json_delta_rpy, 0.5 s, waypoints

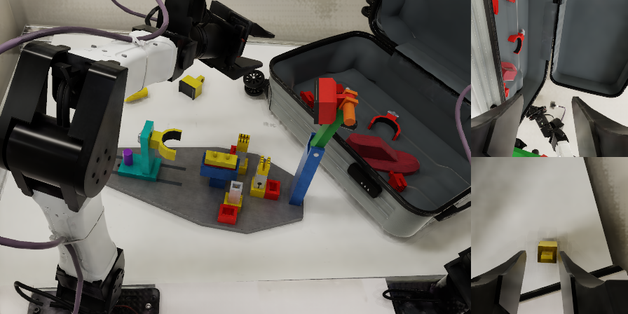R 116 -520 56, 61 -19 -77, -33 -94 -3, 35. L 387 36 256, 59 -73 -34, 28 -21 94, 51. Camera -252 190 710, 63 -15 -76, -8 -99 13

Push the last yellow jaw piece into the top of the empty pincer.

{"right": {"position": {"x": -5.1, "y": -2.6, "z": -2.8}, "rotation": {"roll": -0.4, "pitch": 1.8, "yaw": -1.2}, "grip": 0.00}, "left": {"position": {"x": 56.4, "y": -24.4, "z": -28.1}, "rotation": {"roll": -9.1, "pitch": 5.6, "yaw": 5.8}, "grip": 0.60}}
